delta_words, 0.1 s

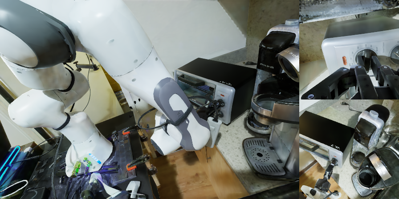R 187 445 513, 81 12 57, -20 98 8, 19. Camera 588, -16 54 83, 96 28 0

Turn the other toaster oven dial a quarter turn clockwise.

R left 10 up 1 near 5 tipaway 0 open 17
